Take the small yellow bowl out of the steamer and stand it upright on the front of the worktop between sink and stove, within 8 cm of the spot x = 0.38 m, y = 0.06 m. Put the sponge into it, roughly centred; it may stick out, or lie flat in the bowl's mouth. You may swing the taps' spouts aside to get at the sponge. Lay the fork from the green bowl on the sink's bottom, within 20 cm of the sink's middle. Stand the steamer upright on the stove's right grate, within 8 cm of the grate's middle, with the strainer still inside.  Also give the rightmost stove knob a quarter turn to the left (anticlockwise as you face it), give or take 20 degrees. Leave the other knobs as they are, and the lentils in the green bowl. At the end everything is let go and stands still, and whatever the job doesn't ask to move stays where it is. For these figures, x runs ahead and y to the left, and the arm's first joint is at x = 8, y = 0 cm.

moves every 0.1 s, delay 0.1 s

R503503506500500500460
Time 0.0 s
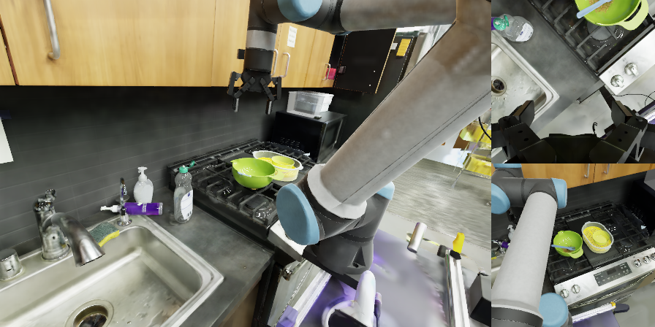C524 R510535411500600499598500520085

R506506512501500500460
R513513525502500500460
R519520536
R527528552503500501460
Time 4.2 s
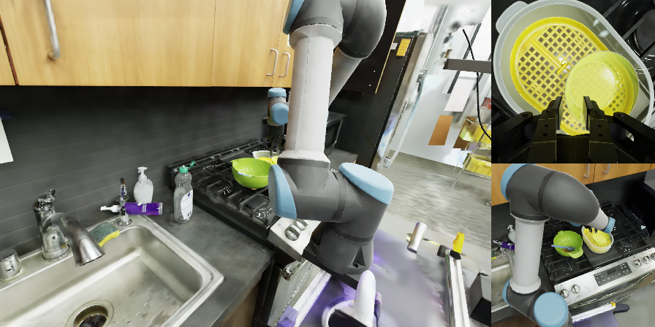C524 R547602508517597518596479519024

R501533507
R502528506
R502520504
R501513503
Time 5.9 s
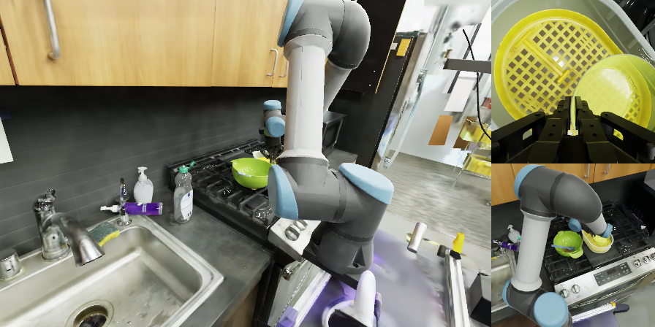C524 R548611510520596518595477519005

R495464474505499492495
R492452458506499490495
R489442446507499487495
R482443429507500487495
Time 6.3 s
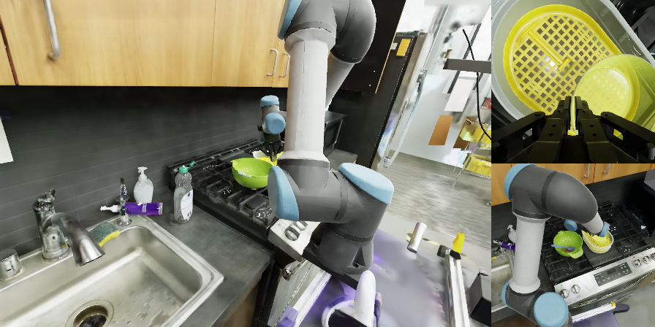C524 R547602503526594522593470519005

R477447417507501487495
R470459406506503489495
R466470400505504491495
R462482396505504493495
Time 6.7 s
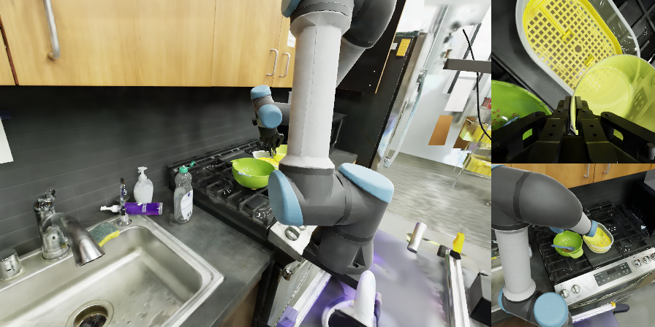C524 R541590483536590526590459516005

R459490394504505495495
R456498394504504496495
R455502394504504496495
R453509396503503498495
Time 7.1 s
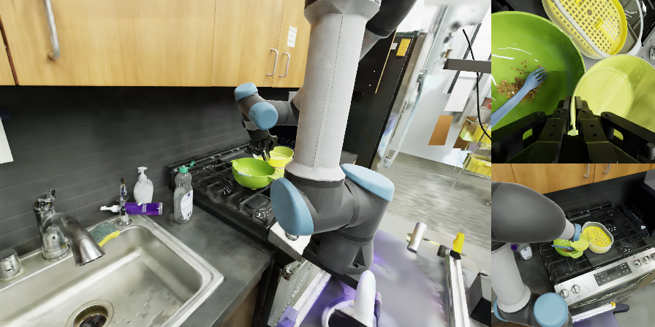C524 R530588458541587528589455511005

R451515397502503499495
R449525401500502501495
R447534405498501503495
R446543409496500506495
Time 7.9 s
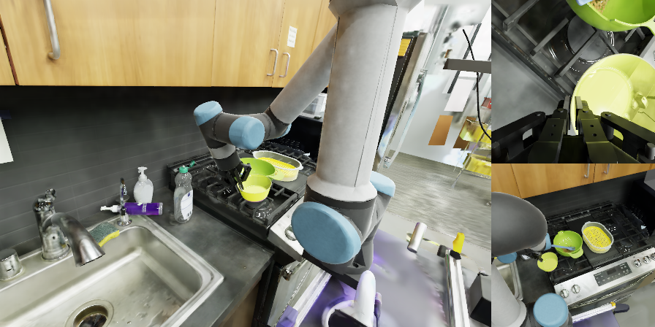C524 R504605413535590525592462512005

R456573435492495514495
R467574450493495512495
R476575462494496511495
R485566475496497508495
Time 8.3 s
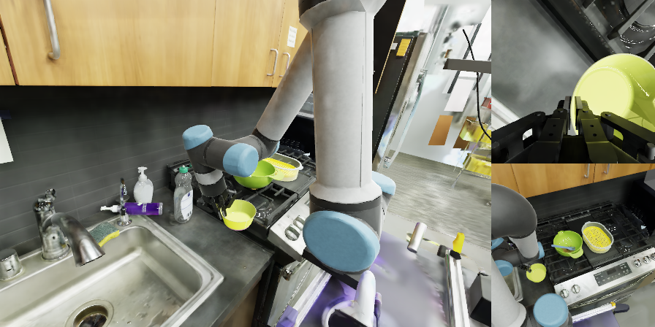C524 R494622399524595520595473517005

R492557485497498505495
R497547491498499503495
R500539495
R501528496
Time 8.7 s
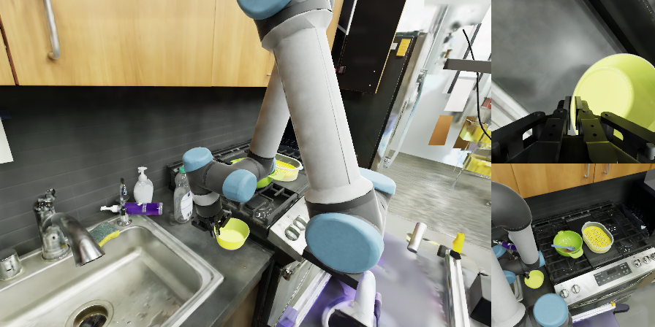C524 R492635396519596518596477519005

R501518497
R501510498
R501505499
R500503499
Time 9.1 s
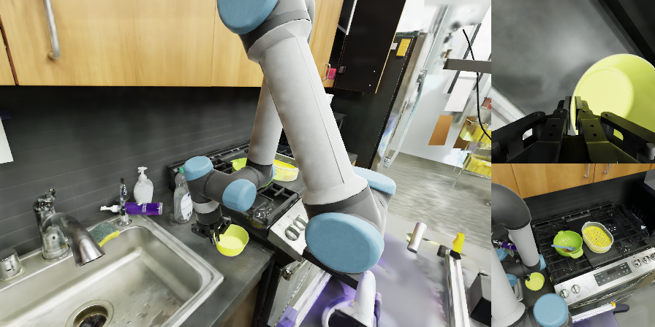C524 R492639395519597518596478519005

hold
hold
hold
hold
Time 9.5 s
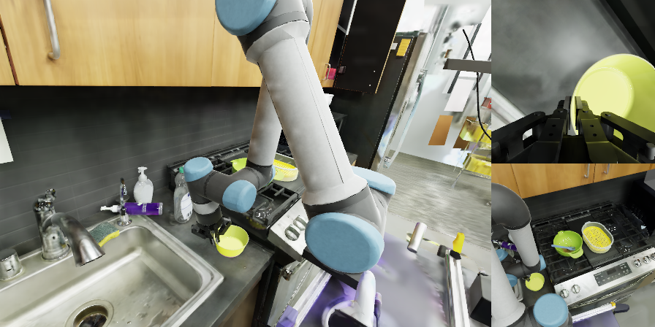C524 R492640395519597518596478519005

hold
hold
R500499500500500500527
R500499500500500500527
R499492499500500500527
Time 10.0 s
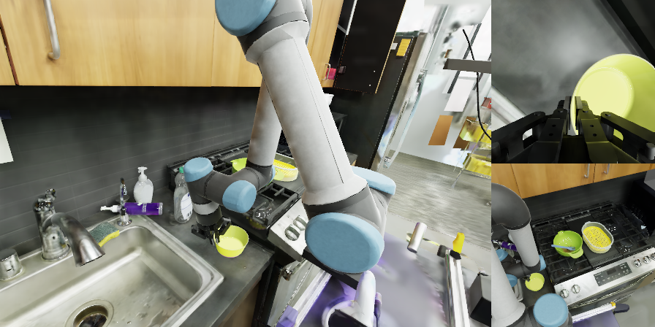C524 R492640395519597518596478519005

R497484498500500500527
R495468498500501500514
R494454499500503501500
R496436507498511504500
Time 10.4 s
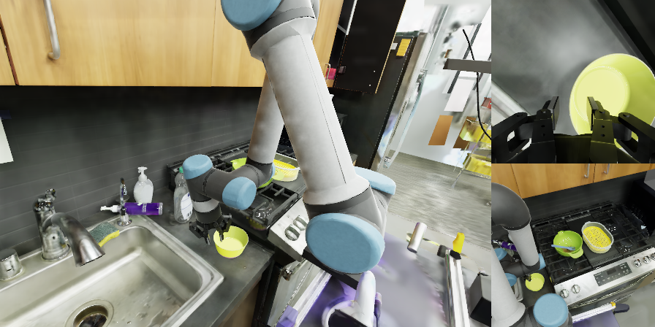C524 R492635394519597517596477519031

R498423516495518506500
R502413526493525508500
R505407533492530510500
R510408543491533511500
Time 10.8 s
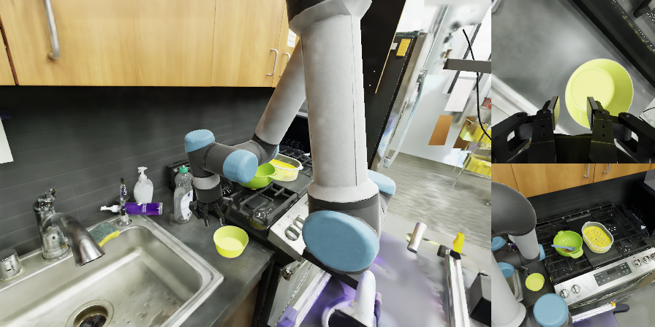C524 R491617399517598510598483505031

R514411551491536512500
R521422563491537512500
R527432573490538513500
R532448582490537512500
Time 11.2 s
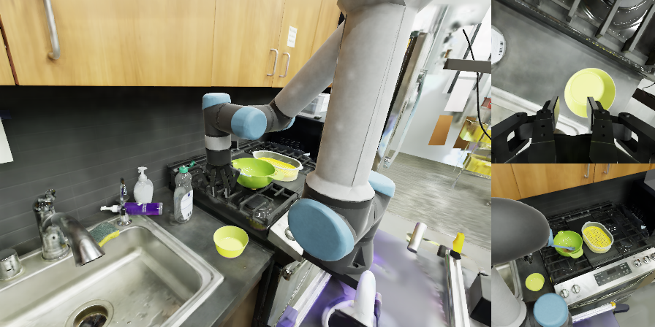C524 R494597411509600499597491477031

R537460588491537512500
R539471590491535512500
R540478591492534511500
R536483582493530510500
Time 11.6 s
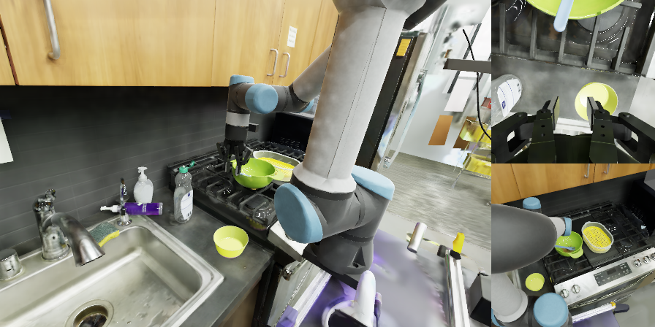C524 R502588432497599490586498450031

R533487573493526509500
R526491557495520507500
R520493544496515505500
R514496528497510503500
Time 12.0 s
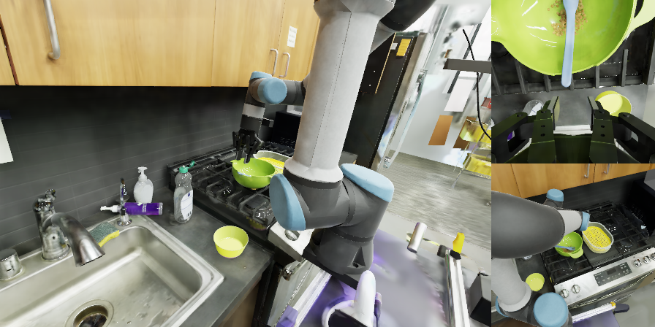C524 R509585449487598486574500433031

R509498517498506502500
R505499509499504501500
R503500505
R502500502
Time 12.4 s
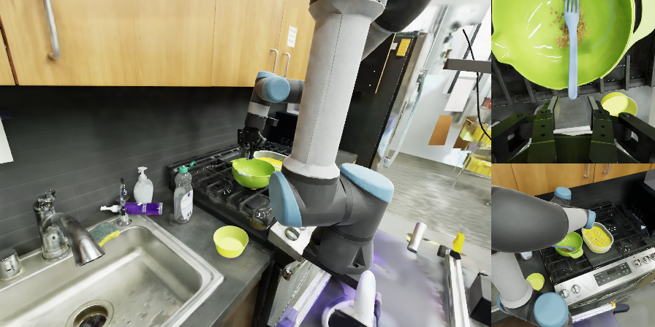C524 R511584453485598485571500430031

R501500501
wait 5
R502506502499500500500
R505512504498500501500
R510524509497500502500
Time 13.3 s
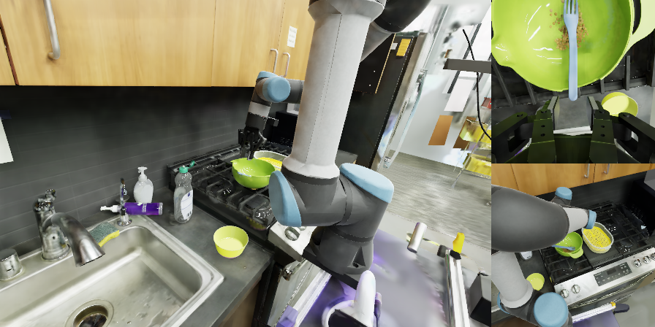C524 R511585453485598485570500429031

R514535514497500504500
R514547514496500504500
R513557512496500504500
R508555506497500503500
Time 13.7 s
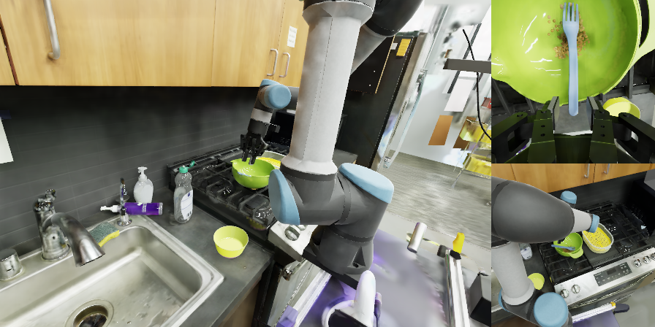C524 R514594457482597482570500429031

R503551501498500502500
R499542497
R497535495
R497524496
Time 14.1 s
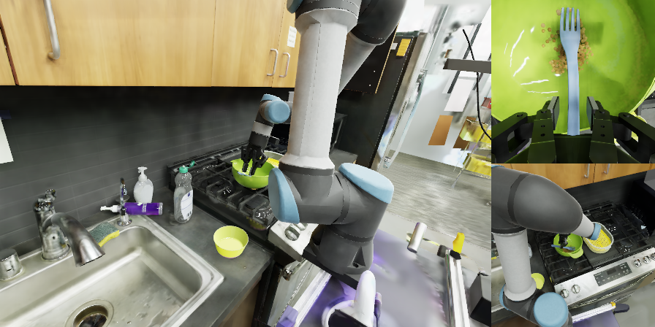C524 R515605458481596481570500429031

R497515496
R498509497
R498505497
R499503498
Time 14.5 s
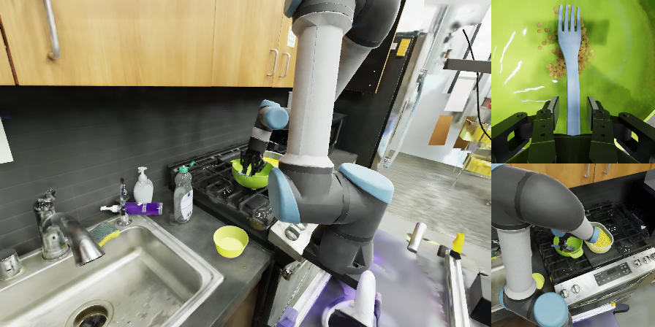C524 R515609457480596481570500429031

R499502498
R499501498
hold
hold
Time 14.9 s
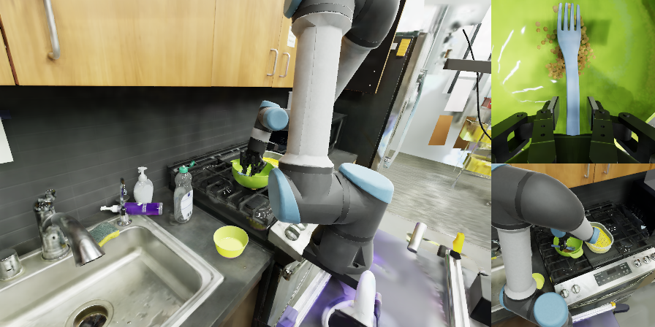C524 R514609457480596481570500429031

hold
hold
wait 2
R500499501500500500468
R500499501500500500468
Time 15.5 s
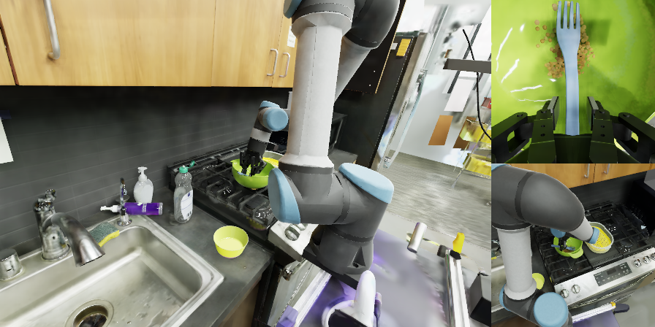C524 R514609456481596480570500429031

R500499501500500500468
hold
R500492500500500500483
R500484500500500500487
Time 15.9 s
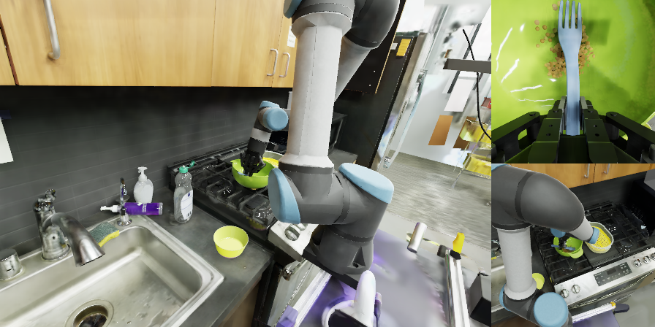C524 R514609456481596480570500429013

R498466497500500500487
R497450494500500500487
R492437477503491500490
R488428461506483500490
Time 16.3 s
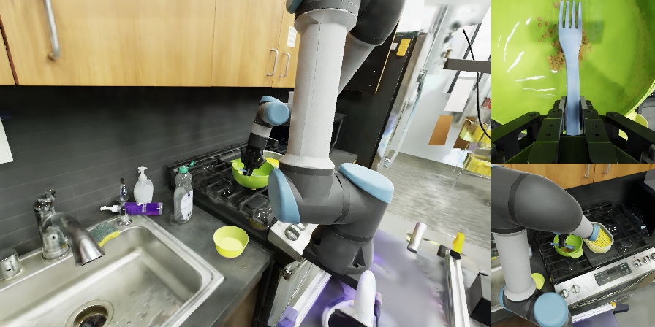C524 R514601455481596480571499429013

R478435440509474501490
R469445424511467501490
R458465414512464500490
R450483408512462500490
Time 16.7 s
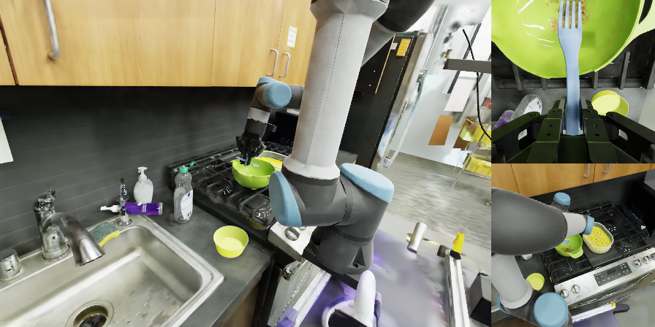C524 R508586441484597483584505447013

R444496406512462500490
R441504406512462500490
R439510406512462500490
R438514406512462500490
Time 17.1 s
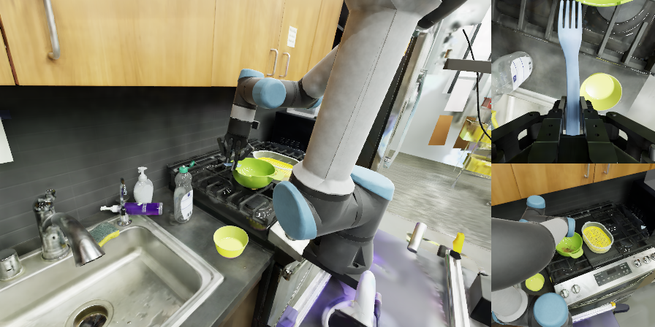C524 R494585419489599489597508476013

R437521408512461501490
R437528410512461501490
R437539415513460501490
R437548420513460500490
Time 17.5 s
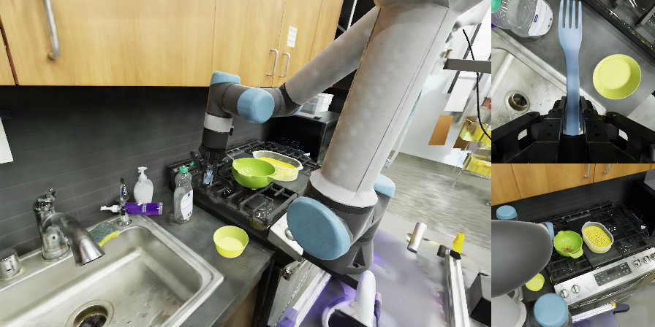C524 R479590397490599495599510510013

R438560427513460500490
R439568433513461500490
R441577440512461500490
R443583445512462500490
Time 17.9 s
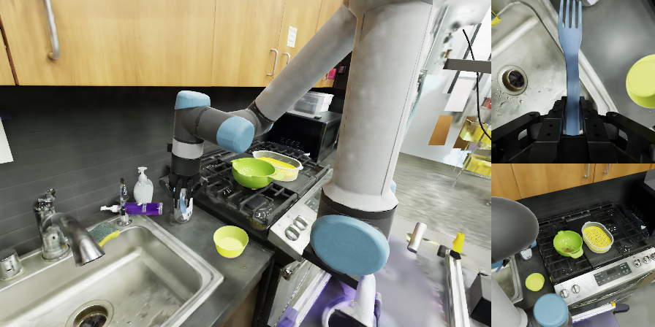C524 R464604380491600503590507542013

R448590453512462500490
R453595458512463500490
R461602467509472501490
R469606473506481501490
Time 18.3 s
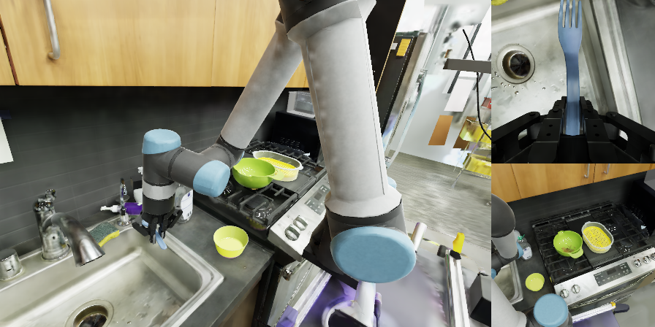C524 R451625369489599509573502568013

R478610482504489500490
R486613489502494500490
R492606494501497500490
R496599498
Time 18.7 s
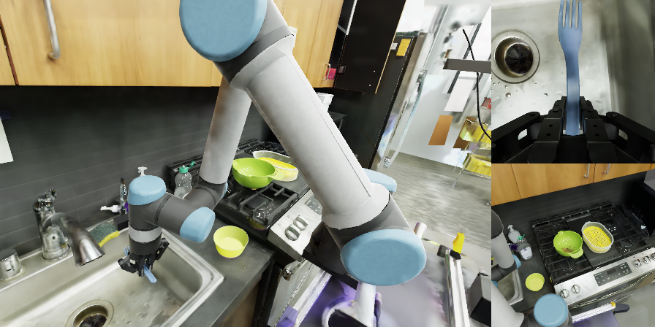C524 R446651365487599511566500575013

R499582499
R500568500
R501553500
R501543500
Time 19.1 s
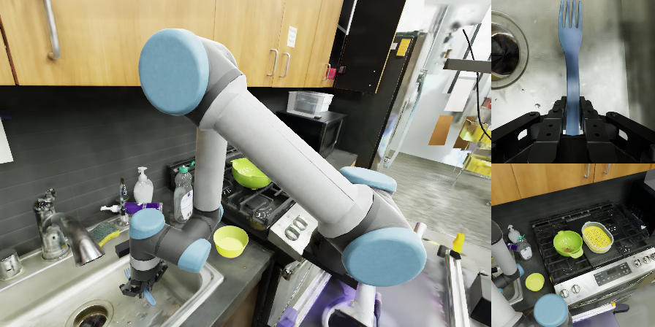C524 R445670364487599511566500575013

R501529500
R501519500
R501511500
R501506500
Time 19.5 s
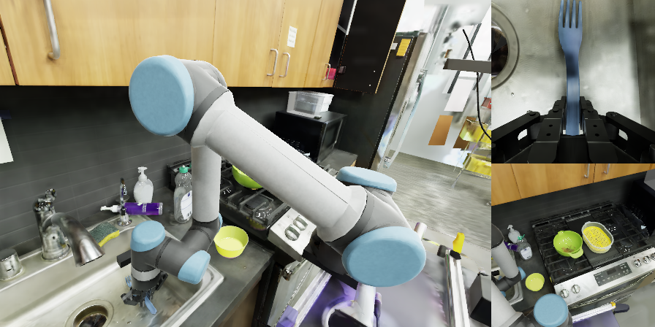C524 R445677364487599511566500575013

R501504500
R501502500
hold
hold
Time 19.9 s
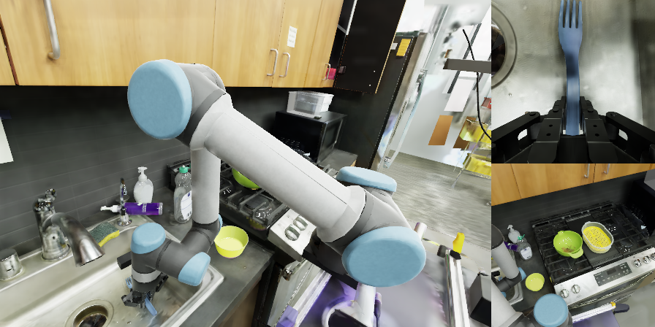C524 R445678364487599511566500575013

hold
hold
R500499500500500500540
R500499500500500500540
R495495501499504501540
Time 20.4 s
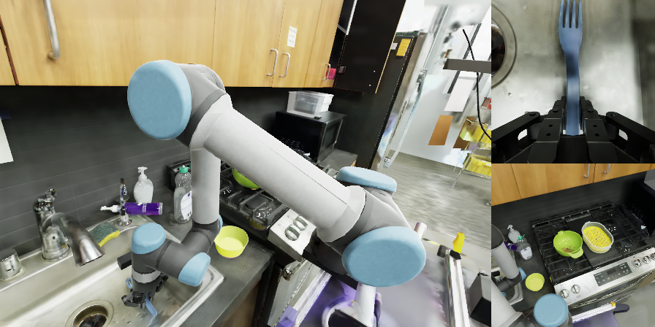C524 R445678364487599511566500575013

R490490502498508503540
R481481503496515506540
R472473505494520509540
R460461508492529513533
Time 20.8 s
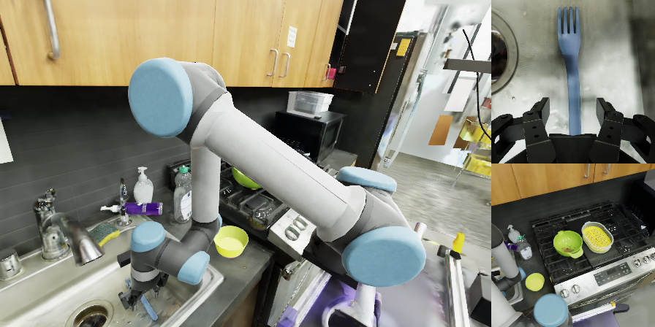C524 R443676365485598510571503570053

R451451511490536516531
R443443515488541519520
R438438518487545522507
R439441520487543521500
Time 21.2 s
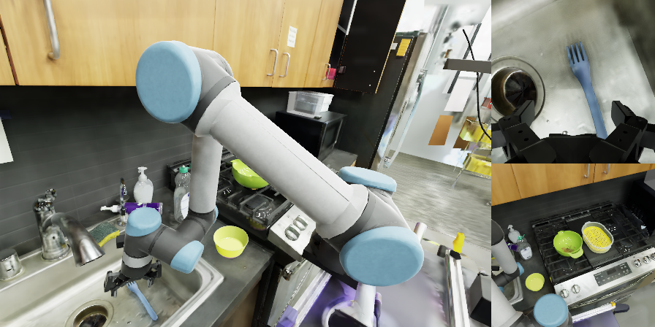C524 R432665367475597508587519545085

R442444521487540521500
R452455519490532517500
R461464517492526514500
R473475512495517509500
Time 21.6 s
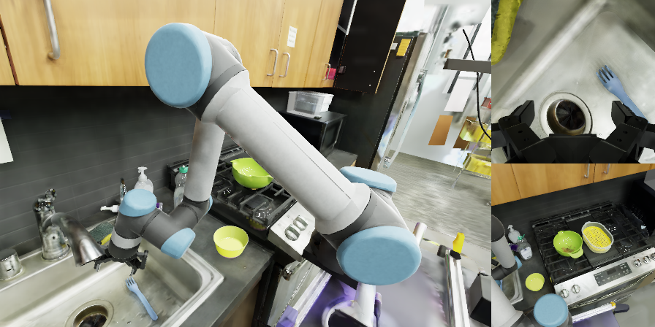C524 R419653371463592509592536513085

R482483508497510506500
R489489505498506504500
R493492503499503502500
R495494503
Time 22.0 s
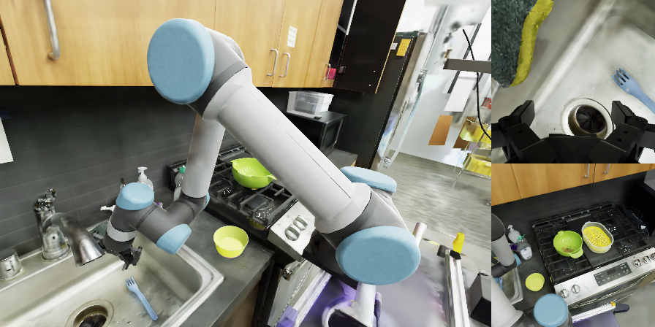C524 R416650373460591509592540505085

R496495502
R497496502
R498497501
hold
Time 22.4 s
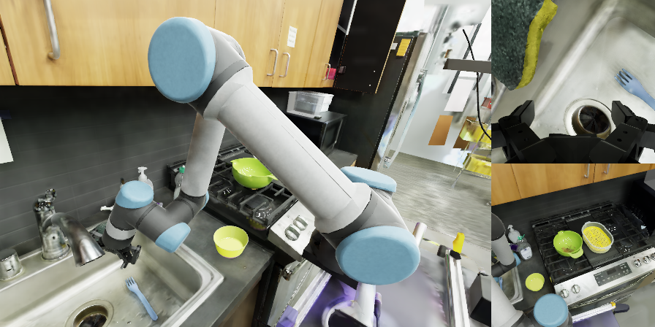C524 R415649373459591510591541504085

hold
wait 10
R494497503499503502500
R488493507498507503500
R476488515497514505500
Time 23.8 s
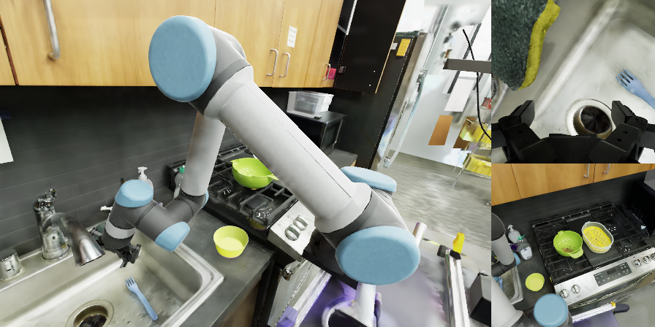C524 R414648373459591510591541503085

R465484522496520506500
R461484526496522504500
R460486527496523503500
R464490525496520501500
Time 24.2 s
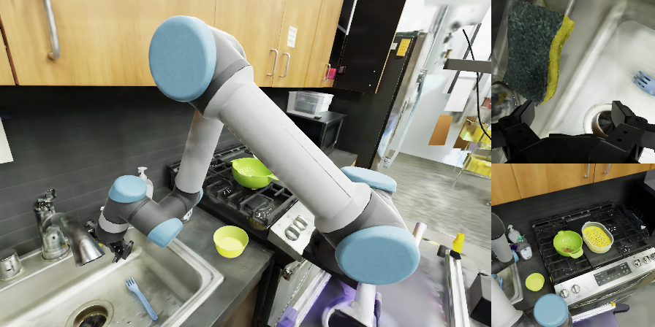C524 R406645378457589513589545487085

R468494523495518499500
R473498519495515498500
R476502517494513497500
R479507513493512496500
